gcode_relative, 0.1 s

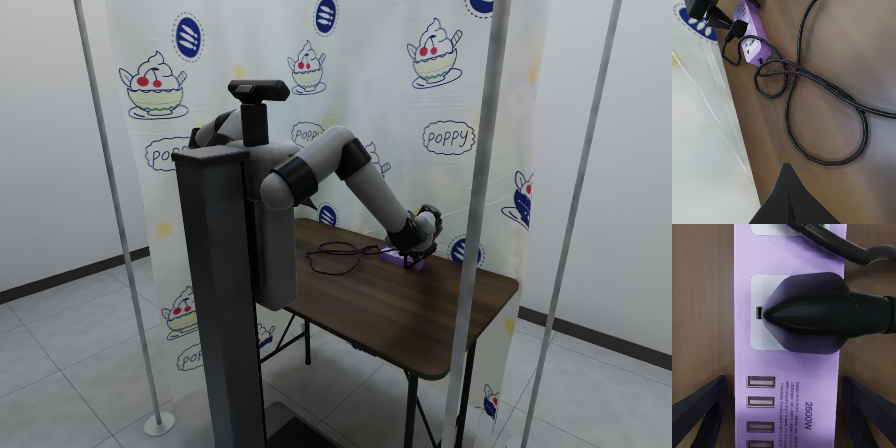R 518 -154 16, 1 37 -93, 100 -4 0, 72. L 437 226 160, 26 -76 -59, -66 31 -68, 0. Camera -645 -751 628, 73 59 -34, 63 -78 0

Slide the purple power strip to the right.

T1 G91 G1 X0.0 Y-1.9 Z-1.1 A0.0 B0.0 C0.0 S72.3
